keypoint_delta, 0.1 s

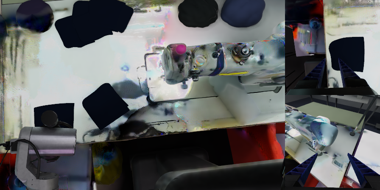R 689 620 168, -47 56 68, 81 -4 59, 103. L -279 804 -45, -33 94 -5, -10 1 100, 46. Camera 841, 4 99 14, 100 -4 0

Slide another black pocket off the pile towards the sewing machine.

L499443501497498502495499502
